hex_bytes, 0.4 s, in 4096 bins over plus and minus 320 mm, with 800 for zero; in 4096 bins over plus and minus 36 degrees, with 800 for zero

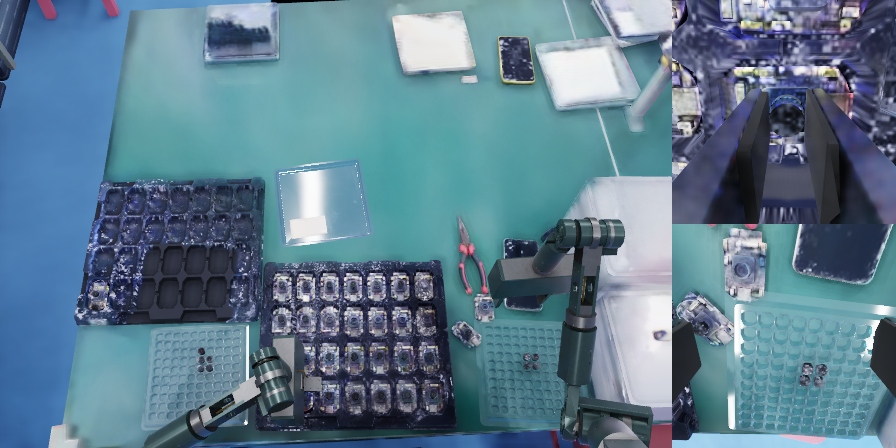R 347 1115 412, -1 100 -1, 100 1 7, 80. L -92 1210 248, 14 99 1, 2 1 -100, 15. Camera 1245, -2 89 46, 100 2 0

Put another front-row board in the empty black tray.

8008008008008008000018167FF79281380A803FFF
